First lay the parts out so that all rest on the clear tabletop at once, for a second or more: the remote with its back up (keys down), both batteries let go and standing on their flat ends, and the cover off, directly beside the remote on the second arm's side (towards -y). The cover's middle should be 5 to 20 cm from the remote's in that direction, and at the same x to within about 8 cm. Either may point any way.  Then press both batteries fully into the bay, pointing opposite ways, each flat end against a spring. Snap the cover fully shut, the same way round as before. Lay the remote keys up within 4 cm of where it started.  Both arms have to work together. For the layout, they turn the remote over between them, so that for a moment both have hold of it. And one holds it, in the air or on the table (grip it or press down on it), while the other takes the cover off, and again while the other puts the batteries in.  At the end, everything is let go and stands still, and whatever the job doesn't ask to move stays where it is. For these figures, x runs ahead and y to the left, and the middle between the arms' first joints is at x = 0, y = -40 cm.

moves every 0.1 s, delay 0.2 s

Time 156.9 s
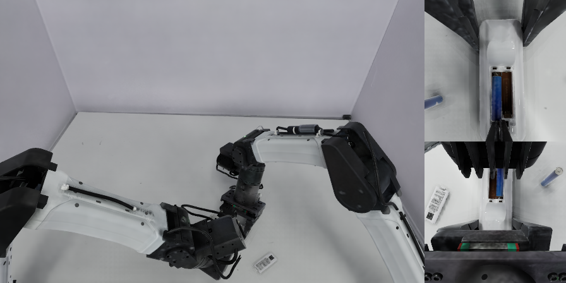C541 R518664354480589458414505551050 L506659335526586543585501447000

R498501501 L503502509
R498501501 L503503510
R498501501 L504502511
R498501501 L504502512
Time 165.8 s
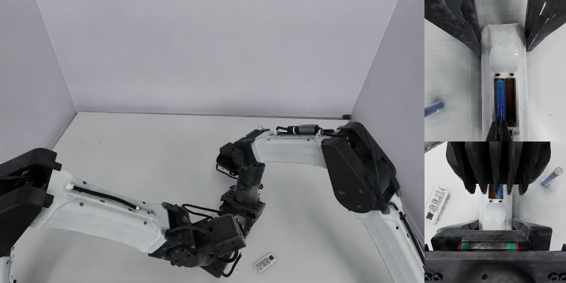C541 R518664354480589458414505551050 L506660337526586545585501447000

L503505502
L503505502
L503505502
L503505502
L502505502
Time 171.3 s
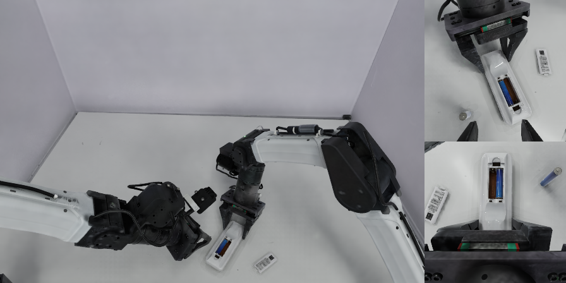C541 R517664354480589458414505551050 L497644340564568535557489418040

L496474497510531477500
L496475498510532476500
L496476497511532476500
L496479498511533476500
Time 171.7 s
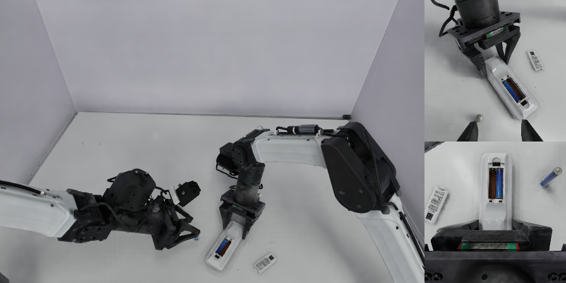C541 R517664354480589458414505551050 L492642343579556525538486409040

L496486497511533478500
L496493497510533479500
L495495496510533479500
L498499495510530480500
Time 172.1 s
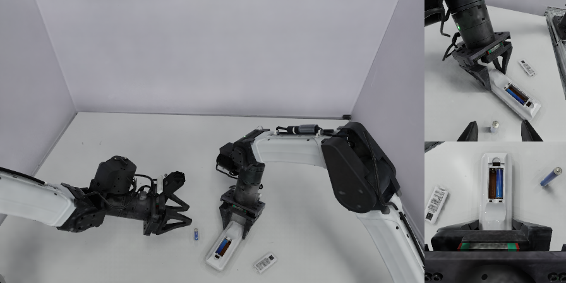C541 R517664354480589458414505551050 L489639349591540511517488402040

L501499495510526482500
L504495493510521484500
L504495491509516487500
L504495491507513490500
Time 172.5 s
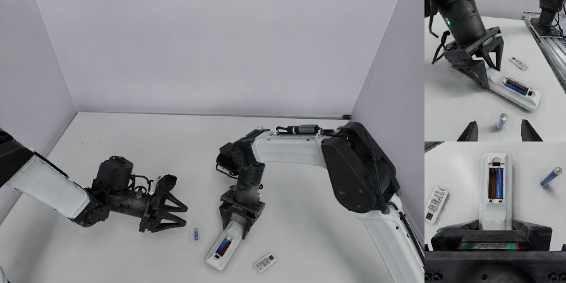C541 R517664354480589458414505551050 L487645351595530494497490401040

L504498492506510492500
L503500493504508494500
L503501493504507495500
L503501492503507495500
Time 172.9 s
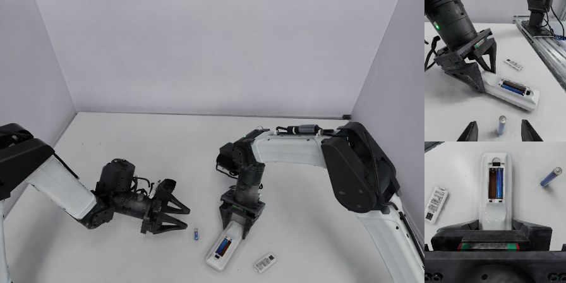C541 R517664354480589458414505551050 L488646350596525489490494401040

L503502491503507495500
L503501492502507495500
L502499492502507496500
L501495492502507496500
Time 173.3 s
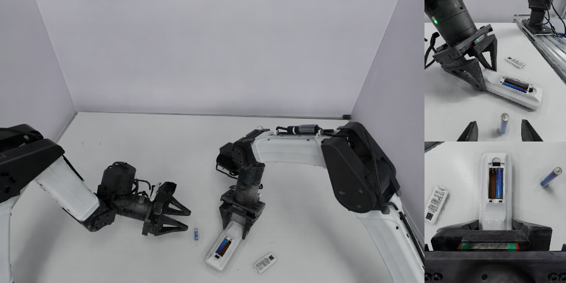C541 R517664354480589458414505551050 L488649350597524490490496401040

L501493492502507496500
L501493492502507496500
L501493491501507496500
L501494492501506496500
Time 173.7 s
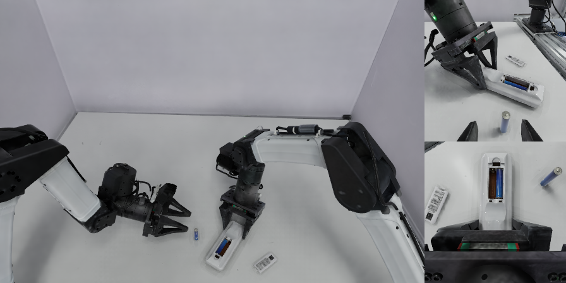C541 R517664354480589458414505551050 L488650350597524489490496401040

L501496494501504497500
L500499496500503499500
L500501498
L500502499
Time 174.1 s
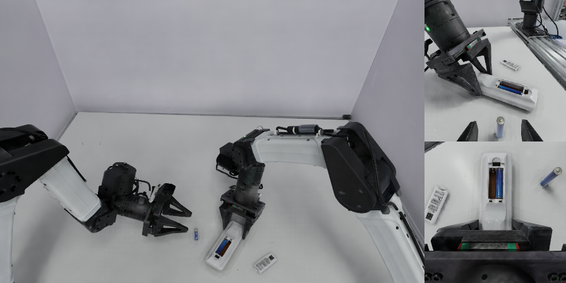C541 R517664354480589458414505551050 L488648349597520485485498401040

L500503500
L499504500
L499504500
L499503500
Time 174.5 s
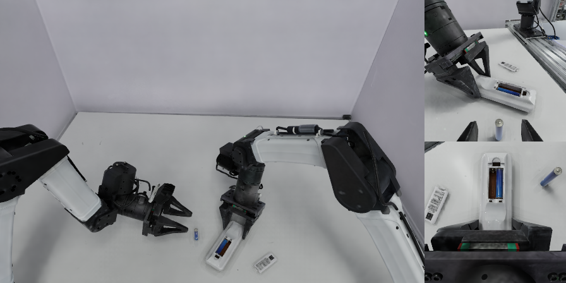C541 R517664354480589458414505551050 L489647348597520484483499401040

L500502500
hold
hold
hold
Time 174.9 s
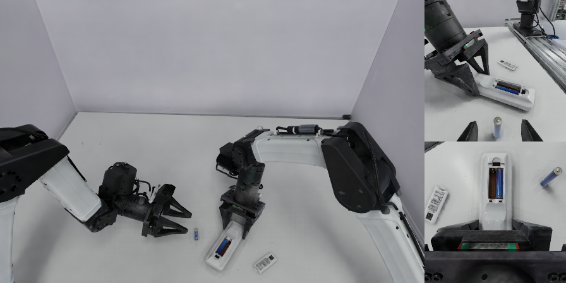C541 R517664354480589458414505551050 L488648348596521483483497401040

hold
L505507501
L509512500
L511516500
L511513501
L508504504503498498500
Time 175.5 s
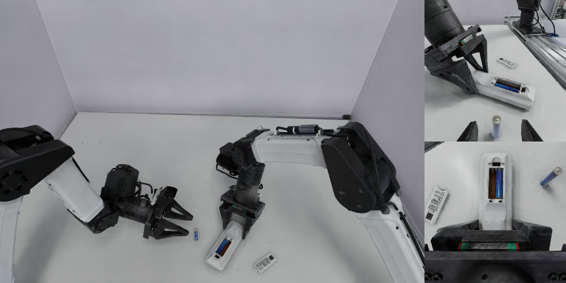C541 R517664354480589458414505551050 L489651347596522482483496402040

L507500505503497497500
L506499505503498497500
L507502504502498498500
L507504503
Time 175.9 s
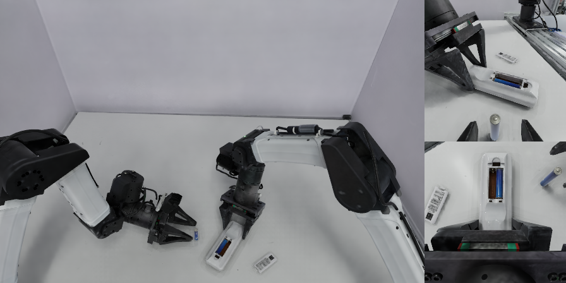C541 R517664354480589458414505551050 L491655347596522482483497402040

L507504503
L505503503
L504500503
L503497504
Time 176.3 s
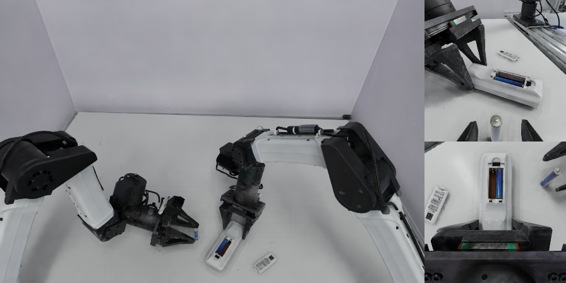C541 R517664354480589458414505551050 L493657347596522482483498402040

L503495503
L502495503
L502496503
L502496502
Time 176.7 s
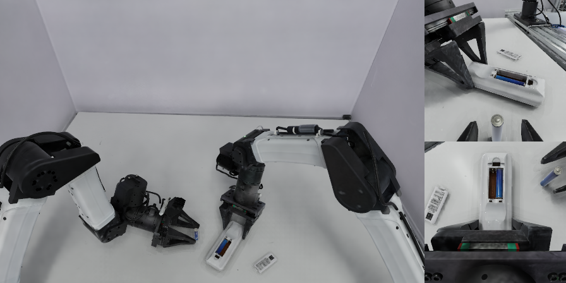C541 R517664354480589458414505551050 L493658347596522483483498401040

L501498501
hold
hold
hold
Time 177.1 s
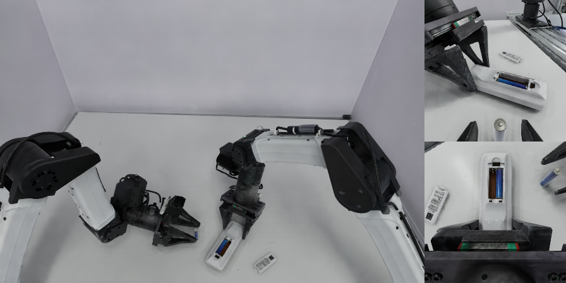C541 R517664354480589458414505551050 L494657348596521484484499401040

hold
hold
L499501500499500500466
L499501500499500500466
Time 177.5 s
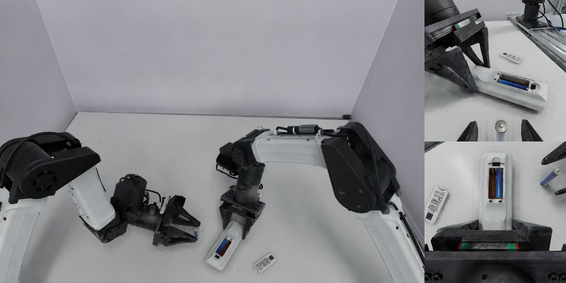C541 R517664354480589458414505551050 L494657348597521484484499401040

L500501500499500500479
hold
hold
hold
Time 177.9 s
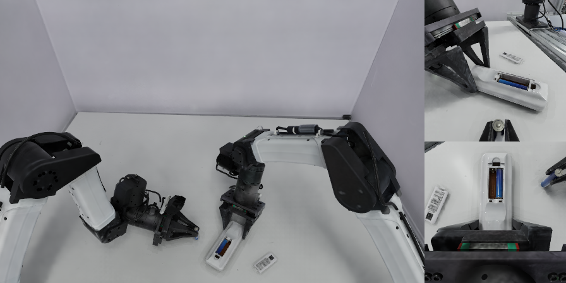C541 R517664354480589458414505551050 L494657348597521484484498401009

L500483499
L501465498
L504460495498495504500
L508459493498490507500
L509474489495484512500
L507493489491479517500
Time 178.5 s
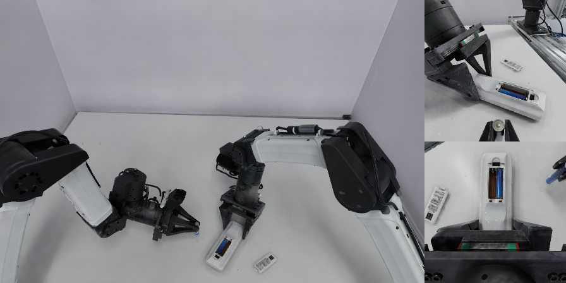C541 R517664354480589458414505551050 L495649348597521486486499401009

L504505493488476520500
L503507496489474521500
L502505498490473520500
L502503499491472520500
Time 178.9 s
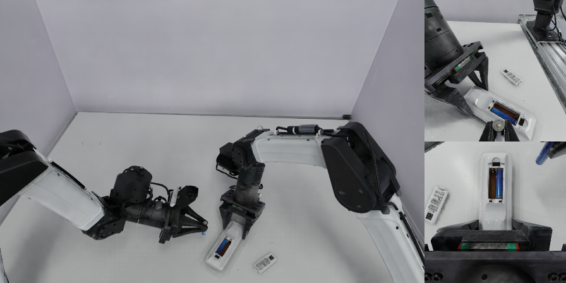C541 R517664354480589458414505551050 L500643343595532498500493400009

L502500501492472519500
L504497504493471519500
L504495505494471518500
L503497504494471518500
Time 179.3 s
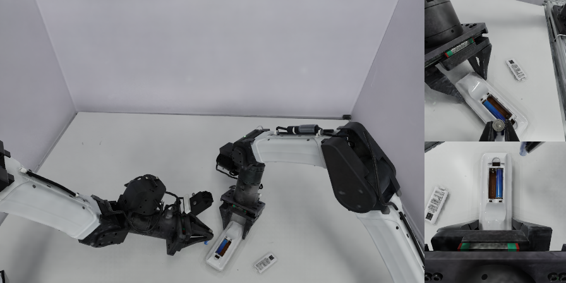C541 R517664354480589458414505551050 L503645339586550513523486404009

L500499503495472518500
L499500504495473517500
L498504505495475517500
L496510505495476517500
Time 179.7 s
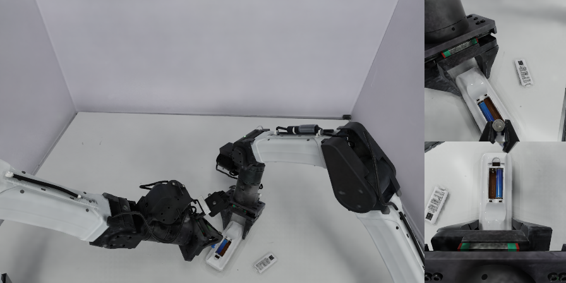C541 R517664354480589458414505551050 L508644338573563527545486412009

L494515505495477517500
L492515504495478517500
L493512504496480516500
L494509505497481514500
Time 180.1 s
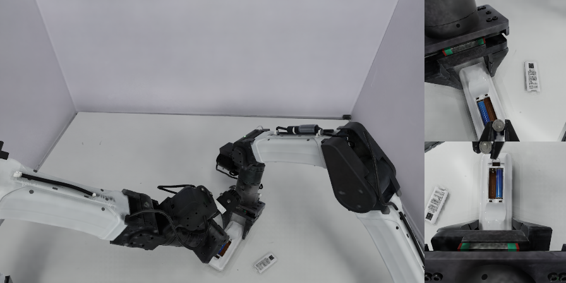C541 R517664354480589458414505551050 L511646338558574535563488423009

L492506504498485511500
L491506504498486511500
L492506503498486512500
L495505503499486512500
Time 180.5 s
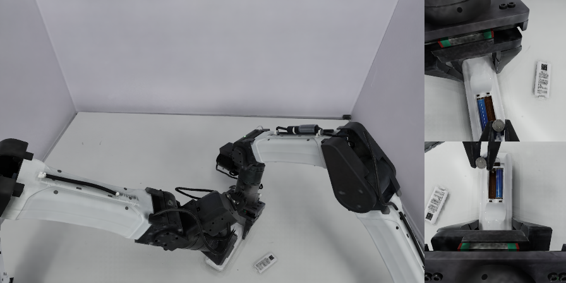C541 R517664354480589458414505551050 L512649338544581539574492434009

L496506502499486512500
L491505501500489510500
L488502502501492508500
L487499503502495506500
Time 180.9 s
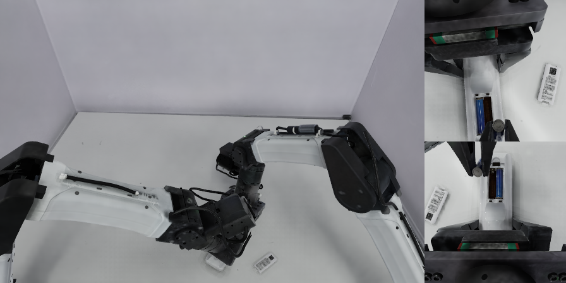C541 R517664354480589458414505551050 L514652339533586540582495442009

L490496504502497504500
L494495504503498503500
L495494504503498502500
L496495504503498502500
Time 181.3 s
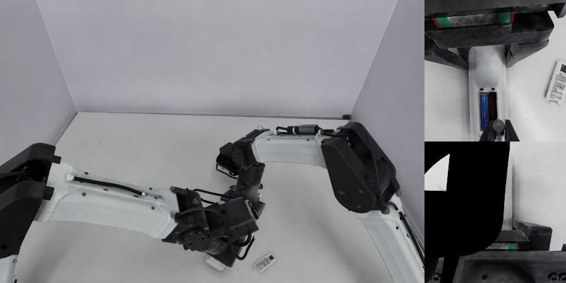C541 R517664354480589458414505551050 L512653338528587540584498446009

L497496502
L498497501
L500498500
hold
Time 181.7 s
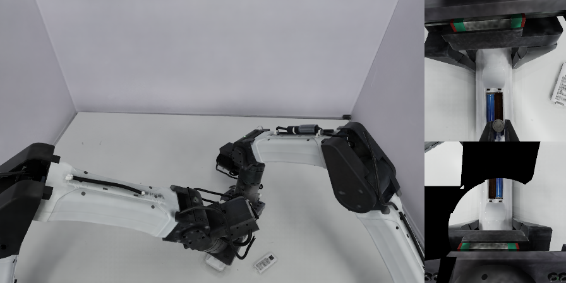C541 R517664354480589458414505551050 L510652340525587542585501447009

L501498500
L501498500
L501498500
L501498500
L501498500
hold
L503500504
L504501507
L505502509
L505505509
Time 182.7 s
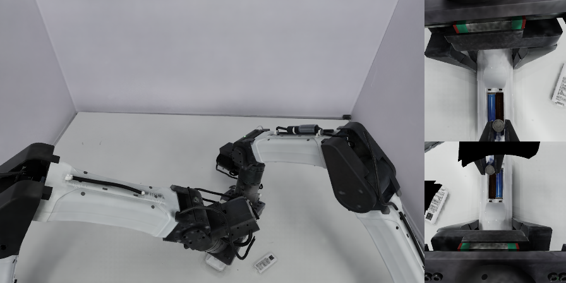C541 R517664354480589458414505551050 L511652340525587543585501448009

L503509509
L502514510
L500517509499501503500
L501516507
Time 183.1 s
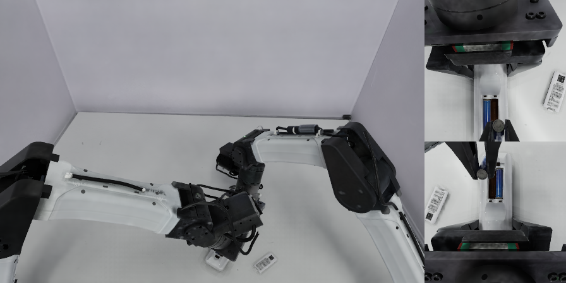C541 R517664354480589458414505551050 L513650341527586544586500448009

L502513505
L502510504
L502508504
L502508504
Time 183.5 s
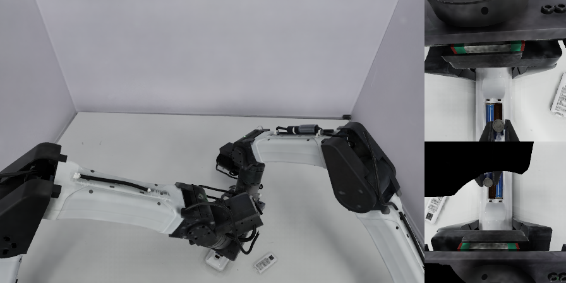C541 R517664354480589458414505551050 L512652342525587544586501449009

L502508504
L502508503
L501506502
L501503500
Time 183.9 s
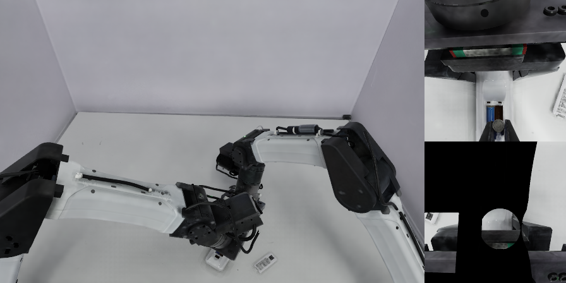C541 R517664354480589458414505551050 L513653343525587544585502448009

hold
hold
hold
hold
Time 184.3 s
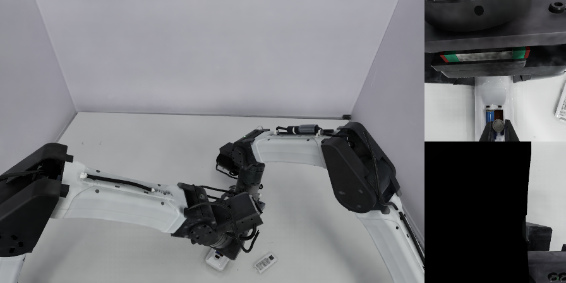C541 R517664354480589458414505551050 L513654343525587543585501447009

hold
L499504499
L499509499
L499513498
L498517496
L496519495
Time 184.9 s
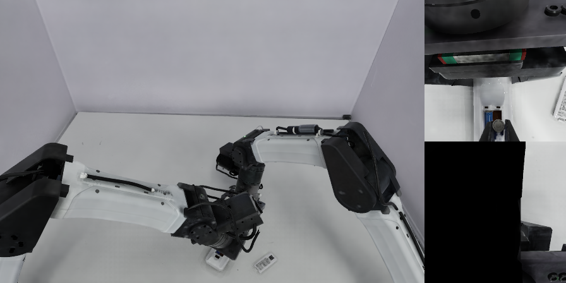C541 R517664354480589458414505551050 L514654343526586543585501447009

L496515495
L496512496
L494512494
L492512491
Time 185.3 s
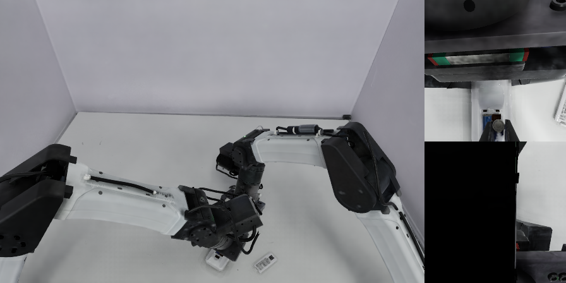C541 R517664354480589458414505551050 L514656344527586543585500447009

L492512490
L492509489
L492505488
L492504489
L492503490
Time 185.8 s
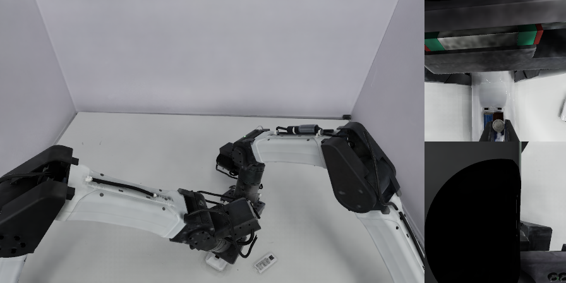C541 R517664354480589458414505551050 L513658343526586543585501447009

L492503491
L492503491
L492503491
L492503491
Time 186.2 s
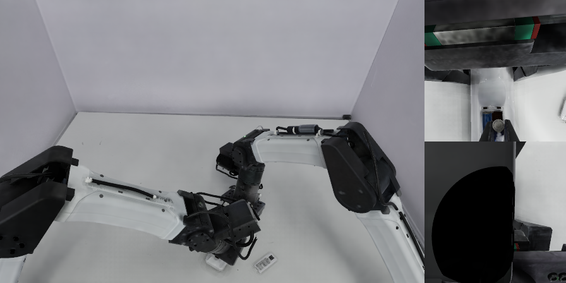C541 R517664354480589458414505551050 L513658343526586544585501447009

L492503491
L493503491498500502500
L494503492498501503500
L495503495498501502500
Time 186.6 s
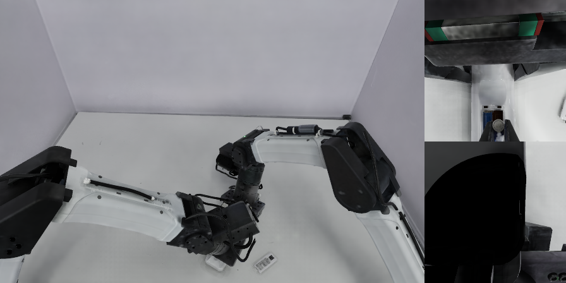C541 R517664354480589458414505551050 L512658342527585545585500448009

L496502498
L497502498
L497502498
L498502498
L498502498
L498502498
L498502499
R501501502 L499502499
R501501502 L499502499
R501501502 L499501499
R501501502
R501501502
R501501502
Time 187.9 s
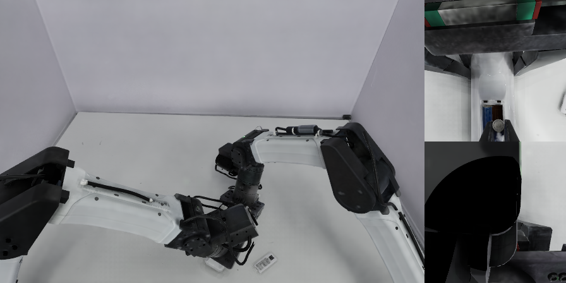C541 R517664353480588458414505550050 L512658341526586544585501448009

R502501502
R502501502
R502501502
R502501502
R502501502
R501501502
R502501502
R502501502 L499501500499500501509
R502501502 L499501500500500501509
R502500501 L499501500500500501507
R502500501 L507495507504499497500
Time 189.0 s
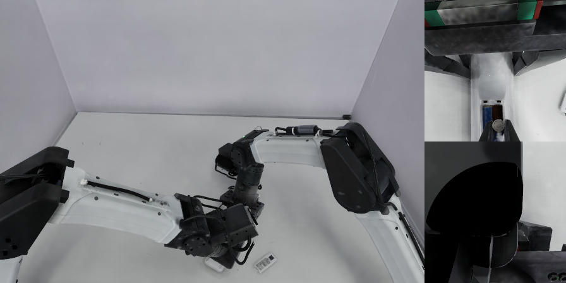C541 R517664353480588458413504550050 L510659340525587542585501447013

L507495508504498497500
L507495507504498497500
L507487507504499497500
L507479507504499497500
L507480507504499497500
L508480507504499496500
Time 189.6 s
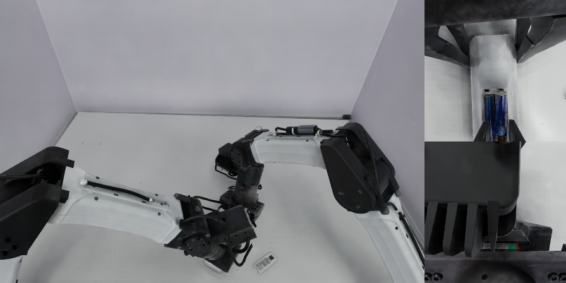C541 R517664353480588458413504550050 L509660338523589539585502447017

L507481503509499492500
L505481500513499489500
L504481498516499486500
L508478502514498486500
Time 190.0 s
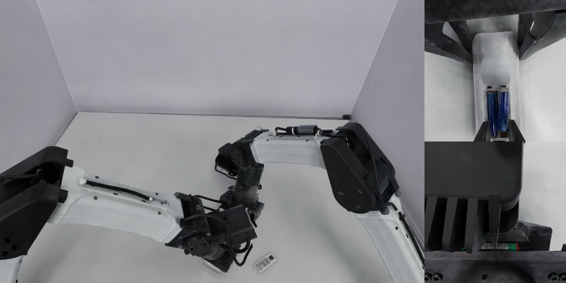C541 R517664353480588458413504550050 L508660338521589540584504446017

L509478505514497486500
L510479506514496486500
L508479504515496485500
L507478503515496484500
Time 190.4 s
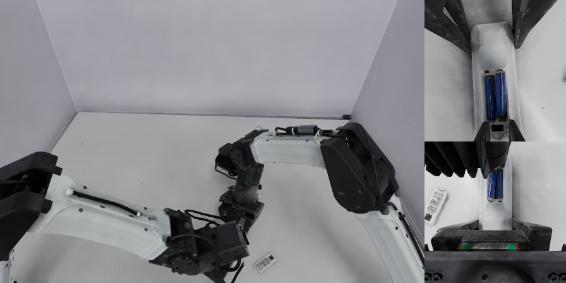C541 R517664353480588458413504550050 L507659335526584547583505444017

L507478504513496485500
L509478507510496487500
L511477510508495488500
L512477511506495489500
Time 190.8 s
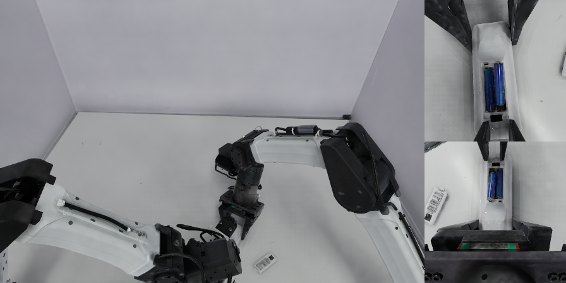C541 R517664353480588458413504550050 L505659332531578554583506444017

L510478510506496489500
L510479509505496490500
L509481508504496491500
L507486506503497493500
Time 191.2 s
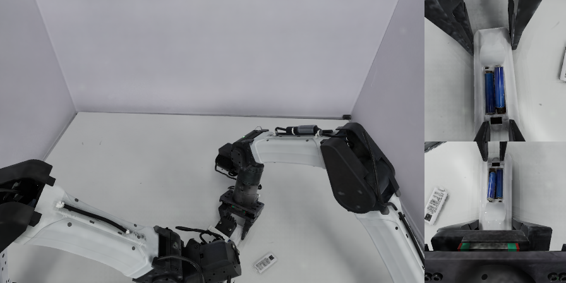C541 R517664353480588458413504550050 L506658333533576557583505445017

L504493504501498496500
L502497502
hold
hold
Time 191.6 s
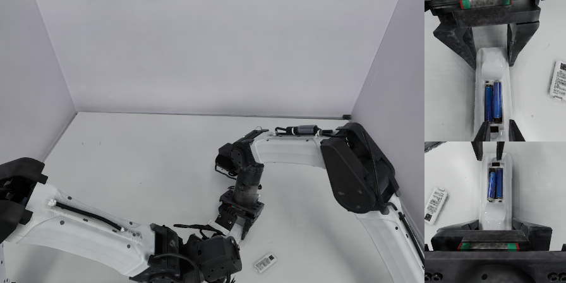C541 R517664353480588458413504550050 L508653335536571560585501448017

hold
L504501508500500501483
L508502517500499501483
L513503523500499501492
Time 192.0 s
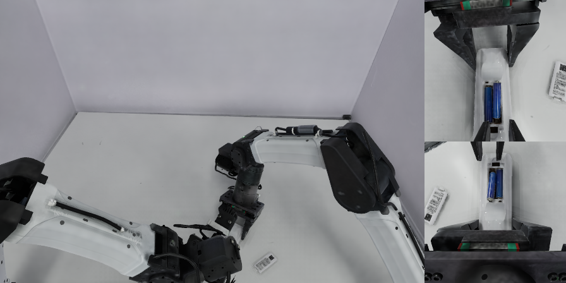C541 R517664353480588458413504550050 L508653335536571560585501448012

L515506526500499501500
L511514518499501504500
L509519512498502505500
L509518509498503505500
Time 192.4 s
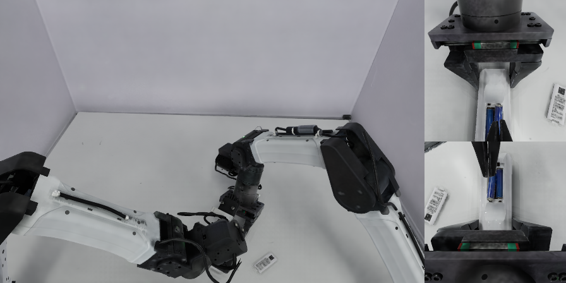C541 R517664353480588458413504550050 L512649342537568563588498452000

L510516509498503505500
L508516509498503505500
L507517507498503505500
L504521504498503505500
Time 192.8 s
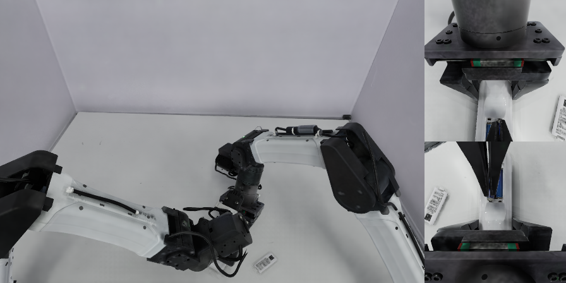C541 R517664353480588458413504550050 L514650346536568564588498453000

L504524502497504505500
L503525501497504505500
L504522500498504505500
L504519500498503504500
